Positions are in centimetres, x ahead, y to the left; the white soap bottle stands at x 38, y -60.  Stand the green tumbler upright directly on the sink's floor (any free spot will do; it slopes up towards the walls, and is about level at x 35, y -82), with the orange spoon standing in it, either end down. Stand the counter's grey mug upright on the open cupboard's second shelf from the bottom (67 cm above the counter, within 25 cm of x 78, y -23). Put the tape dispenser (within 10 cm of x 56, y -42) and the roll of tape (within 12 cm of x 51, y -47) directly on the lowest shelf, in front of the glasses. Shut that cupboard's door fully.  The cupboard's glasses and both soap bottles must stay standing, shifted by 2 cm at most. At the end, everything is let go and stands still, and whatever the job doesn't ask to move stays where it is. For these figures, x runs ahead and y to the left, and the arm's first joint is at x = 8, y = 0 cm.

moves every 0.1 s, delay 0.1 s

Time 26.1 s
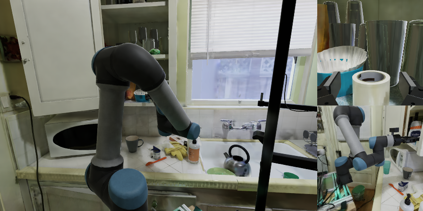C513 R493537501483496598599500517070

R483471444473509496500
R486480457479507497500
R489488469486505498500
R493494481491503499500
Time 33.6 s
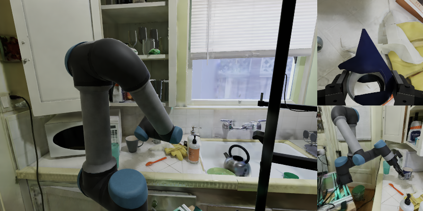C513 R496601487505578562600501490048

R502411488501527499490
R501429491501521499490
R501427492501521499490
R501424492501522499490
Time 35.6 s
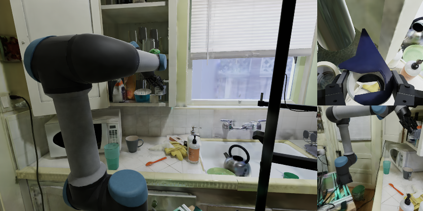C513 R502529495550578537560500420048

R499496500
R499498500
hold
hold
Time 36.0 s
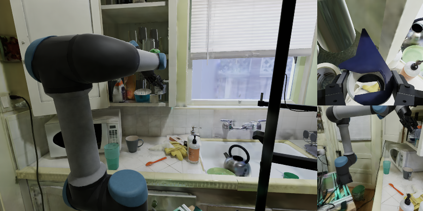C513 R501528495551578537560499420048

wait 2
R503504504501503500490
R506507508501506500490
R509510512500509500490
R510512515500511500490
R510511514500510500490
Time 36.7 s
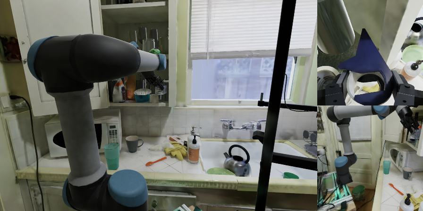C513 R502529497552578536557500418048

R509512514500510500490
R509512515500511500490
R509513516500511500490
R509514517500512500490
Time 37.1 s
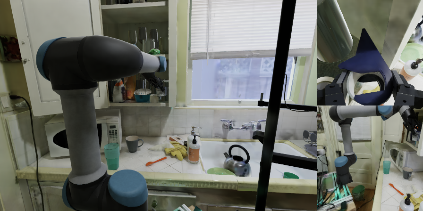C513 R505532501555578530548500412048

R508512515500511500490
R507514515500509500490
R506515515500507500490
R506516516500506500490
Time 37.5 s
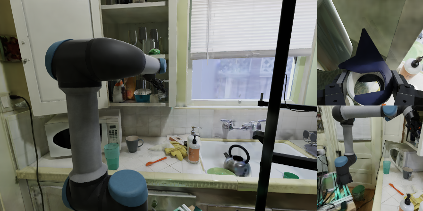C513 R506535504558578526541500409048

R506517516500505500490
R505518517500505500490
R505516515500504500490
R503514512
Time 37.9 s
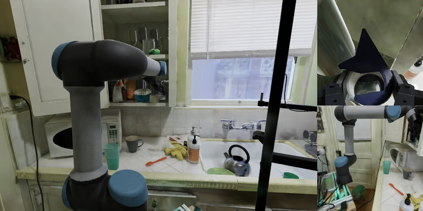C513 R507539507559578523537500407048

R503512509
R502509506
R501508505
R501506503
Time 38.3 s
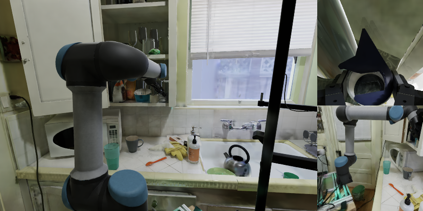C513 R508542510559578522536500407048

R500506502
R500505501500500500514
R500504501500500501510
R500504500500500501510
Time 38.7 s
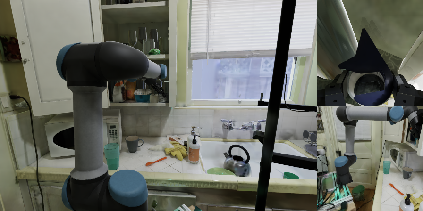C513 R508542510559577523536500407048

R500503500499500501510
R487486496499500500510
R475469491
R476465487500500500466
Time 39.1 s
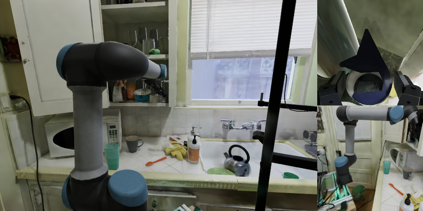C513 R507542510559578522536500407058

R481465484500500500466
R488473486501500500466
R494481490
R497487494501500500476
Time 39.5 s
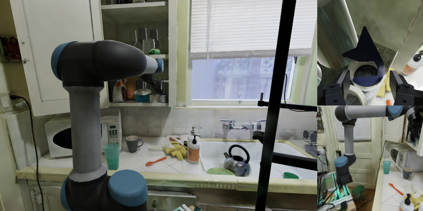C513 R503536507558578522536499407041

R498491497501500499490
R499493498
R499494499
R499494499
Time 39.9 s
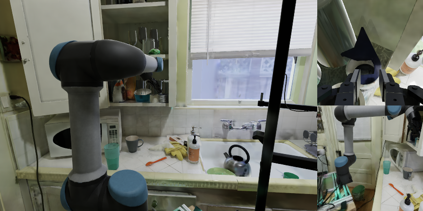C513 R502534506559578522536500407024

R500496499
R500497500
hold
hold
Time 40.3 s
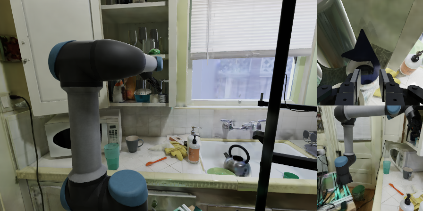C513 R502533506559577523536500407024

hold
R500502496
R499504484499499501500
R497508466499498501500
R495515445499496501500
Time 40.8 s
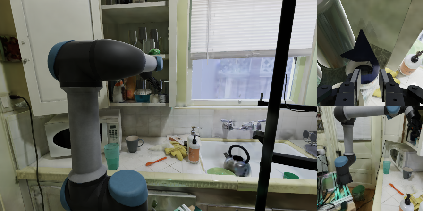C513 R502532505559577523536500407024

R492523426499494502500
R489532410499493502500
R486541401499492501500
R483549397499491501500
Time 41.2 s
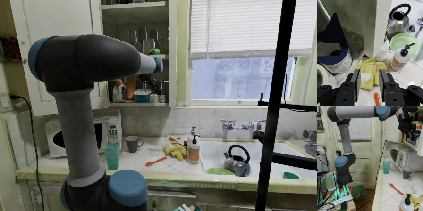C513 R500536489557578525540500408024

R482555400499491501500
R482557409499492501500
R484554423500493500500
R487545442500495500500
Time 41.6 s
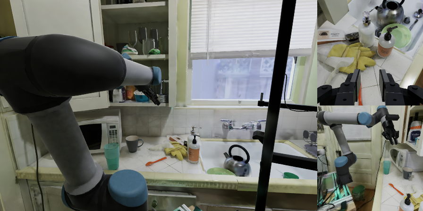C513 R497547465555578529546500411024

R491532462500496500500
R495521478
R498513489
R499508494
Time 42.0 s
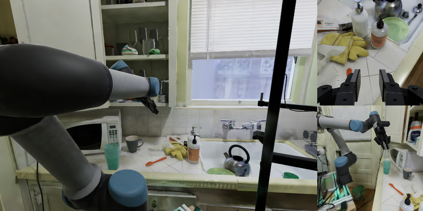C513 R495555454554578531550501413024

R500506497
R500505498
R501503500
hold
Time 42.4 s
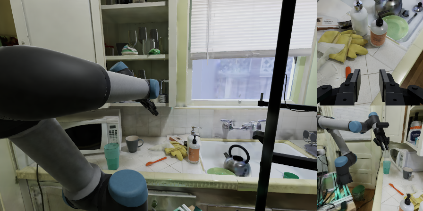C513 R495556453554578531550500414024

hold
R501503504
R501511511
R501525521
R501543532500499500500
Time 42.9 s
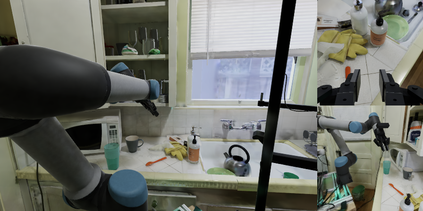C513 R495558454554579531550500413024

R499561541500498500500
R497578546500497500500
R494593547500496500500
R490604543500496500500
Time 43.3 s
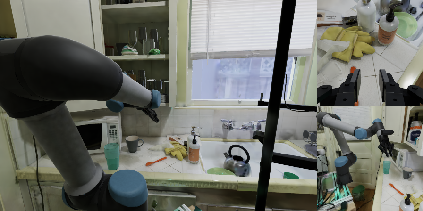C513 R495574464553579532552500414024

R485611536500495500500
R482614526500495500500
R479611515500495500500
R477605504500496500500
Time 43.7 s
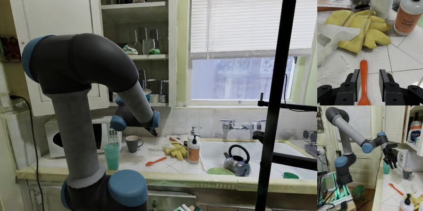C513 R492600473551579534555500417024

R477594496500496500500
R479581490500497500500
R482565488
R486546489
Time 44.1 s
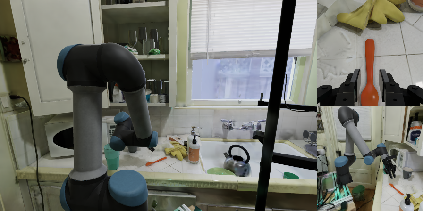C513 R487620472550579535557500418024

R490529493
R494516496
R496508498
R497504499
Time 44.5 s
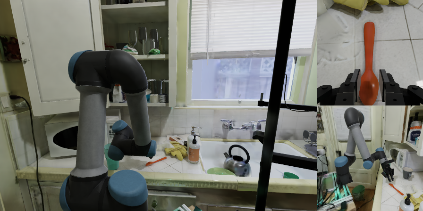C513 R485629470550579536558500419024

R498502500
hold
hold
hold
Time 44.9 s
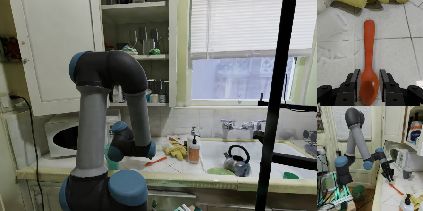C513 R484630470550579536558500419024

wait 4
R504503503501499499500
R508506506501500497500
R512510509502500496500
R515512511503500495500
R514511510503500496500
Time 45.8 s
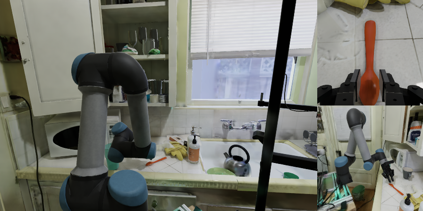C513 R486632471552577537558500419024

R515512510503500496500
R515513510503501496500
R516514510503501496500
R517515510503501496500
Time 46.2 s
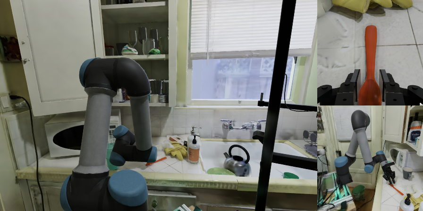C513 R488634473554575539558500419024

R515512509502501496500
R511511506501500497500
R508510504
R505509502
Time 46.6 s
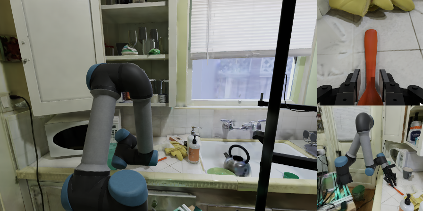C513 R492638476556572540558500418024

R504508501
R503506501
R502504501
R502503501
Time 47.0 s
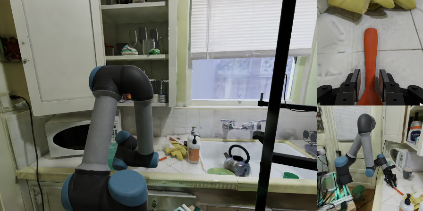C513 R492640476557572540558500419024

R502502500
R502501500500501500476
R502500500500501500476
R502500500500500500476
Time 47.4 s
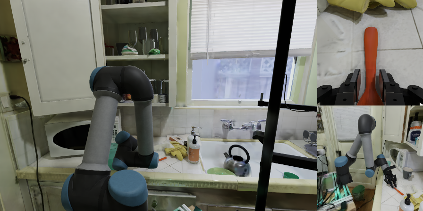C513 R492640476557572540558500419024

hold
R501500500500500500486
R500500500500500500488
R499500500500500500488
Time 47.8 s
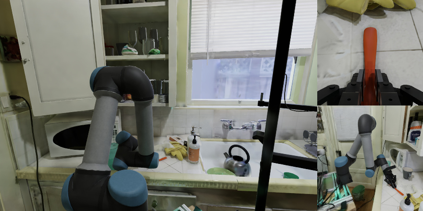C513 R493640476557572540558500418012

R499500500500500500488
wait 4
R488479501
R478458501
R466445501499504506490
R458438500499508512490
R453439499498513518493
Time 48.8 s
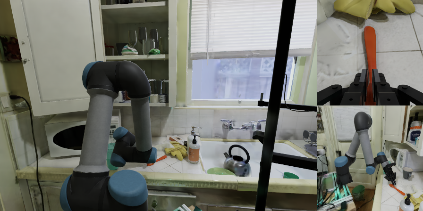C513 R487631476556574538556500417002

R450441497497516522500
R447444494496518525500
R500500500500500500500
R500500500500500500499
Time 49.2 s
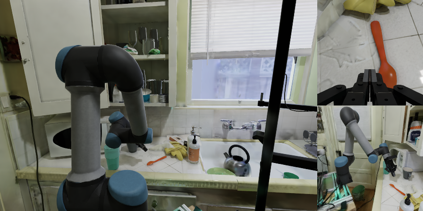C513 R477620476547583530547506412001

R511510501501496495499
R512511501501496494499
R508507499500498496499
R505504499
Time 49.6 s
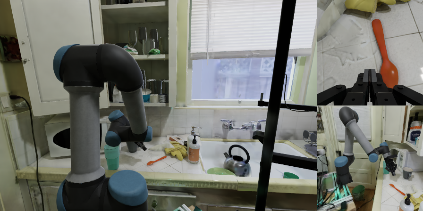C513 R477620476548582531547506412001

R503503498
R502502498
R501501498
R501501499
